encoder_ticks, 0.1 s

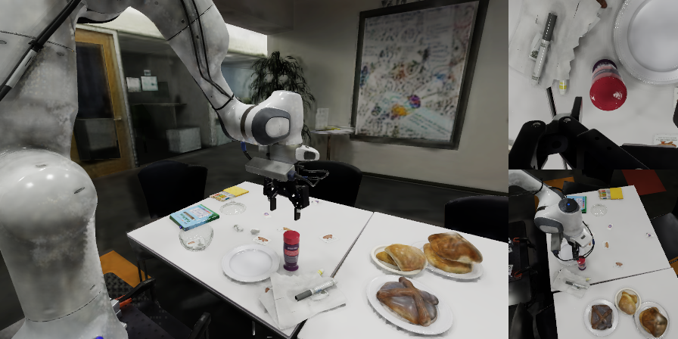R joints -6 9 -10 -133 3 141 -8, 496 -148 187, -2 -1 -100, 20 98 -1, 88. Camera -99 -463 534, 78 55 -29, 57 -82 -3
1976,2152,1932,535,2082,3656,1952,88

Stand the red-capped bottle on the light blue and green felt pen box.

1966,2176,1934,548,2104,3675,1927,88
